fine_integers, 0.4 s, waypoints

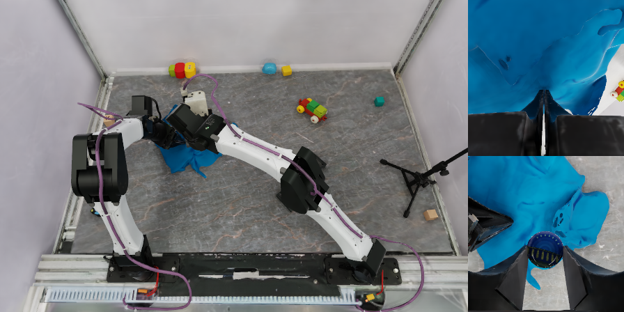R 387 153 110, 73 14 -66, 20 -98 1, 42. L 415 232 33, 43 -32 -85, 68 -51 53, 0. Camera -168 11 945, 50 4 -87, 1 -100 -4
38712,15293,10995,-27887,-2826,-12544,4201,41492,23202,3269,23417,11715,3398,0

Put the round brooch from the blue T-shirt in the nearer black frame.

38635,14918,11890,-27916,-2709,-12628,0,40612,23615,2602,23737,12036,3035,0
